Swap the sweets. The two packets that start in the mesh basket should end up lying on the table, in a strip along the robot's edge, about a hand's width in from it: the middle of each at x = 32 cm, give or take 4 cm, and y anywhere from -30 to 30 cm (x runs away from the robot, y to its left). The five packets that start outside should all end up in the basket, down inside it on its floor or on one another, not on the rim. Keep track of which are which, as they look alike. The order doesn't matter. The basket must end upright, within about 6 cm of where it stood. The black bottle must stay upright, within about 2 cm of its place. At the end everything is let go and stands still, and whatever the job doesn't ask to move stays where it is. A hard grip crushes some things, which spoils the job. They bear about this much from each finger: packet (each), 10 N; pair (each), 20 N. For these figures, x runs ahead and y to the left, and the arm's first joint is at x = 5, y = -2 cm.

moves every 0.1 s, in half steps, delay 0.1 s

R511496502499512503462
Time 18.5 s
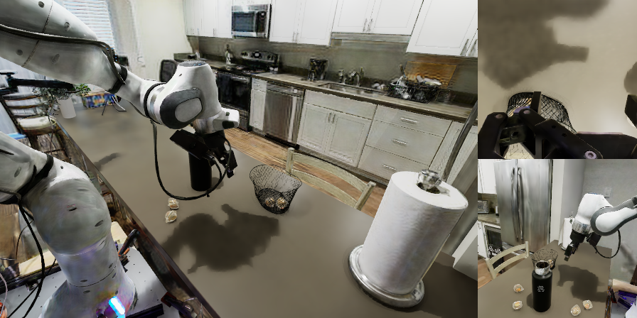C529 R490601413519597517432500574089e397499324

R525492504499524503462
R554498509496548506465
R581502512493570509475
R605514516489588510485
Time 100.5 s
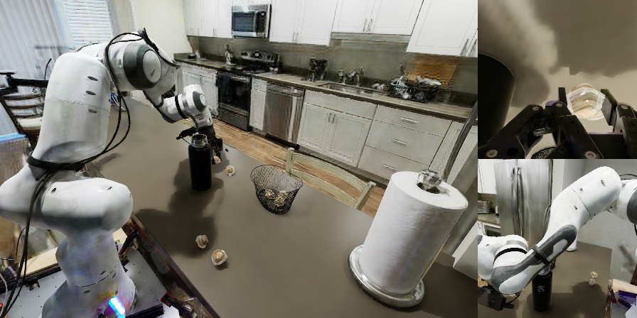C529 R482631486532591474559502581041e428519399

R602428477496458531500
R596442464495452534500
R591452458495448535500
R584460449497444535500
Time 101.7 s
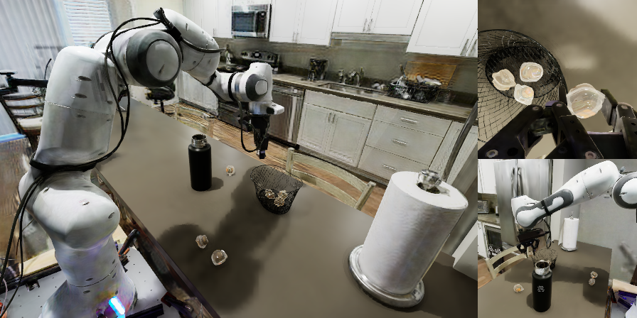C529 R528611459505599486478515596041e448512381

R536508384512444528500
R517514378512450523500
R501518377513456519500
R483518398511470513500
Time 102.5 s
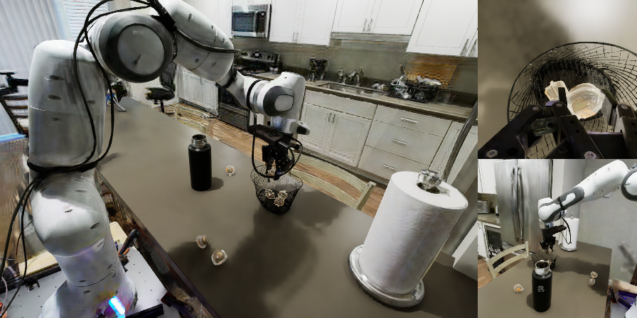C529 R534614427490599491443502582041e449506368

R494506506508498497500
R498506507508498497500
R501506508508500497500
R499504504
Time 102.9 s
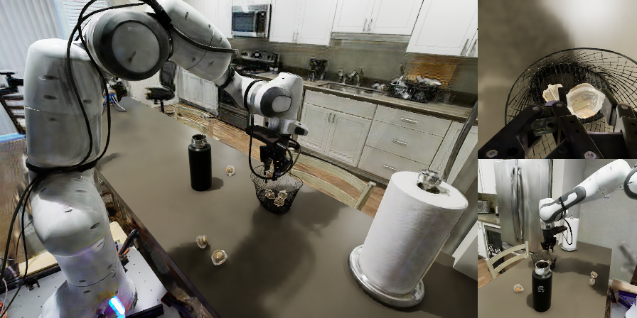C529 R533614427491599492442501582041e448505367

hold
hold
hold
hold
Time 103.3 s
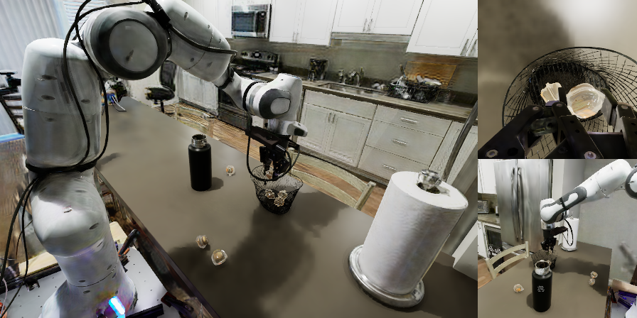C529 R533614428491599494442500582041e447505366

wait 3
R500522500
R497544499
R496574499
R496596499
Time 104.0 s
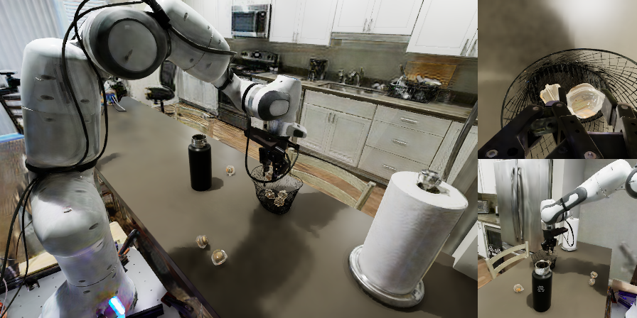C529 R532616427492600495442500582041e448505366

R499602503
R503598503
R506578504
R508560504
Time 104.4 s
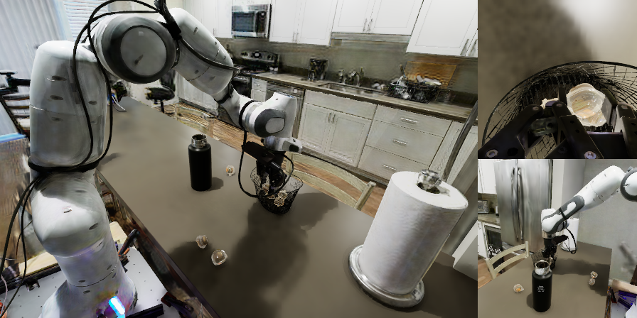C529 R531630427492599494442500582041e450507369

R508538506
R508522506
R506512506
R506508506
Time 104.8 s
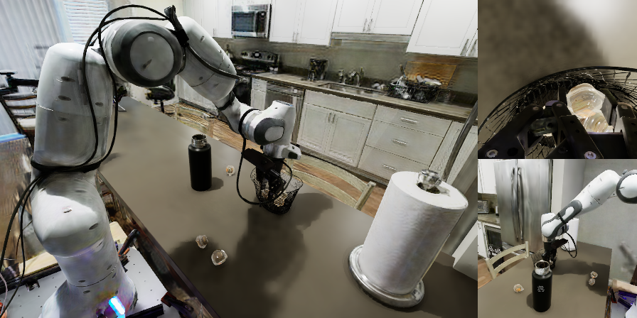C529 R531635427491599494443500582041e452509371

R506508504
R506508504
R506508504
R506504504
R506502504
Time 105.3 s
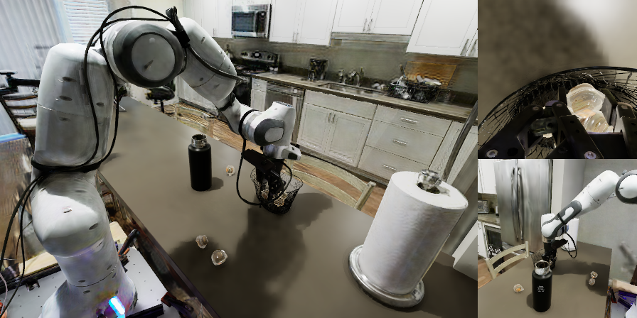C529 R531636427491599494442500582041e453509371

R505500502
hold
hold
hold
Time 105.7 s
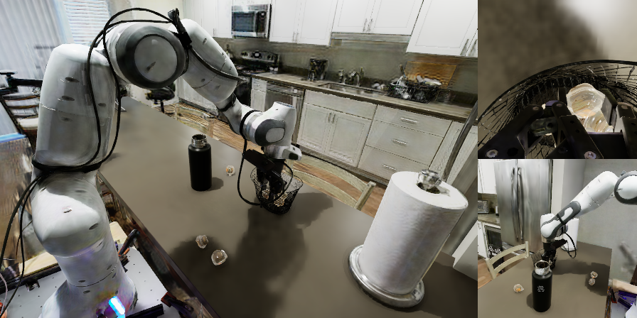C529 R532636428492599494442500582041e453510371

hold
hold
R497498499498500501521
R497498499498500501521
R497498499498500501519
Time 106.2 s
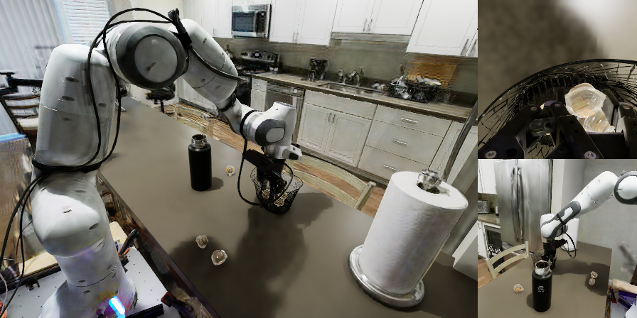C529 R532636428492599494442500582048e453510371

R497498499498500501509
R497476499
R497456499
R495418504498498501500
